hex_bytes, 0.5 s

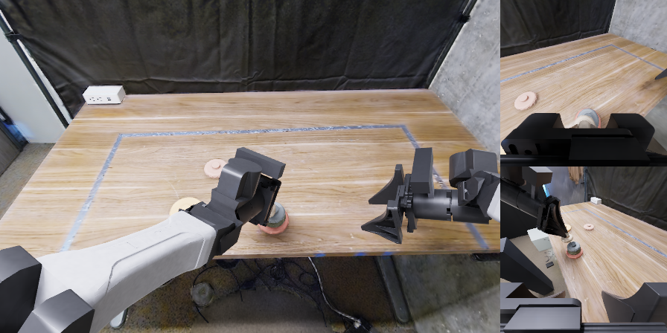R 261 505 321, -78 48 41, 47 0 88, 74. L 25 518 356, 43 53 73, 86 0 -51, 23. Camera 626, -1 73 68, 100 1 0

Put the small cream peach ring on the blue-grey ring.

8008008008008008000037FB8047FE7F9804805FFF
